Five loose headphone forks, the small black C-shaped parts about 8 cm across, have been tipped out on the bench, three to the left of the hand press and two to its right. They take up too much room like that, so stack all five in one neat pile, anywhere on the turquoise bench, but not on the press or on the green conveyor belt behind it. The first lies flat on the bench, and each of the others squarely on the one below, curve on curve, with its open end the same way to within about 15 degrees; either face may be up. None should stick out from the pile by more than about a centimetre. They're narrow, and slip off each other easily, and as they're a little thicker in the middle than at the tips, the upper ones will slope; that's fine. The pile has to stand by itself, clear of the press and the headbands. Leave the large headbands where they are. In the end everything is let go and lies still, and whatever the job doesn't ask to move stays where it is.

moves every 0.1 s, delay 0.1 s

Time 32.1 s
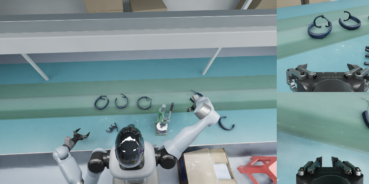C556 R630806394495598518597500525025e598670326 L371810353525561575594502466104e407784226

R528515484501507500500
R527515483501507501500
R527515484501507501500e519513488
R528516483501508500500e519514487
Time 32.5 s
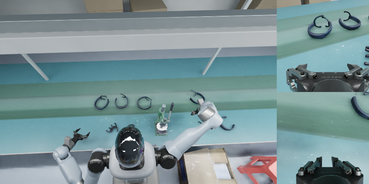C556 R641812387496598519599501516025e603674322 L371810353525561575594502466104e407784226

R528515484501508500500
R527514485501507500500
R528515485501507500500
R528516483501508501500
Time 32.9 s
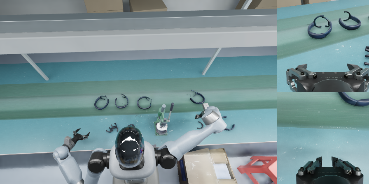C556 R650817380498598521600501507025e609679319 L371810353525561575594502466104e407784226

R528515483501508501500
R517509490500505500500
R514508492500504500500e509510491
R515508493501504500500e511511489
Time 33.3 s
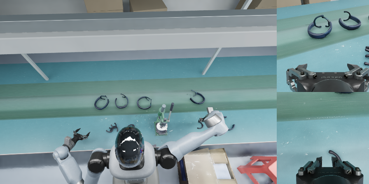C556 R659822374499598521600501498025e613684315 L371810353525561575594502466104e407784226

R517510491501505500500
R514507494501505500500
R511506494501504500500
R508505494501504500500
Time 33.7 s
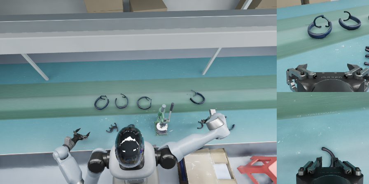C556 R664826371500598522600501492025e616687313 L371810353525561575594502466104e407784226

R507504496501503500500
R505503498
R504502499501502501500
R504503498501503501500
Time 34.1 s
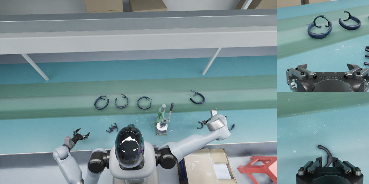C556 R667827369501597523599501489025e617689311 L371810353525561575594502466104e407784226

R505504497501504500500
R505504497500504500500
R503503497500503501500
R502501499
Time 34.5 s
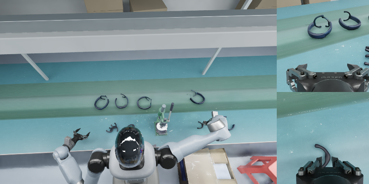C556 R668828368502597523599502485025e618690311 L371810353525561575594502466104e407784226

R500501500
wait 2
R499506501499500500500
R499510501
R500511501
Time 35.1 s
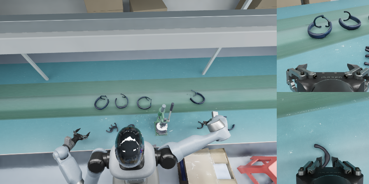C556 R668830368501597522599502484025e618692311 L371810353525561575594502466104e407784226

R501510499
R501508500
R501507500
R501505500
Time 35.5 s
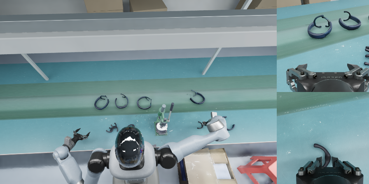C556 R668833368501598522599502484025e619694311 L371810353525561575594502466104e407784226

R501505500
R500506501
R500504500499500499475
R501502500499500499475
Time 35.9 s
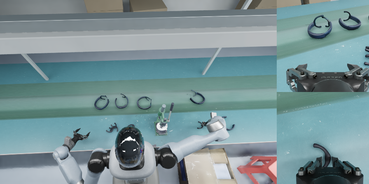C556 R669835368502598521599501484016e619696312 L371810353525561575594502466104e407784226

R500500501500500500484
R500500501500500500485
R500500501500500500485
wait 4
R499490501
R498480501500499500490
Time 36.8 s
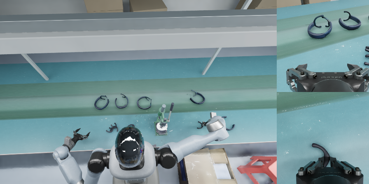C556 R669834368502598521599501484016e619695312 L371810353525561575594502466104e407784226

R483474511500496500490
R469475518500495500490
R464479521500495500490
R467484517500495500490
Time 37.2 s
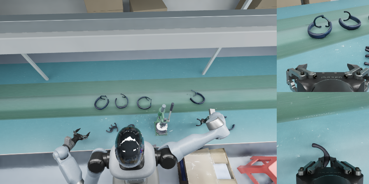C556 R662825374502598522599500489016e616687313 L371810353525561575594502466104e407784226

R470489513499496500490
R470488515499496500490
R469486517500496500490
R471486516500496500490
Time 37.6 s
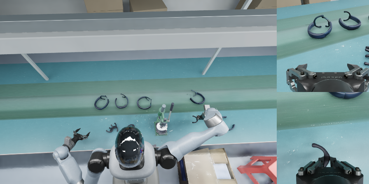C556 R650819382502598521600499495016e610680317 L371810353525561575594502466104e407784226

R471487516500496500490
R470487517500496500490e482486513
R471487516500496500490e481486514
R472488515499496500490
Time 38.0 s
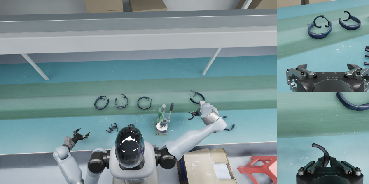C556 R639812390501598522600499501016e605674320 L371810353525561575594502466104e407784226

R471489514499496500490
R472488515499496500490
R471487515499496500490
R471487516500496500490e477487514
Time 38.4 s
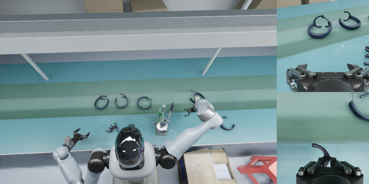C556 R629808396500598520600499506016e599670325 L371810353525561575594502466104e407784226

R472488515500496500490e475487515
R474488513499496499490
R472488513499496500490
R471488516500496500490
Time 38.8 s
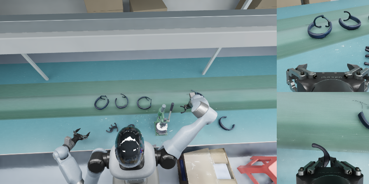C556 R619803403499598521599498510016e592666329 L371810353525561575594502466104e407784226

R473488515500496500490e476491512
R472488515499496500490e471491514
R474488514499496499490
R475488514500496499490
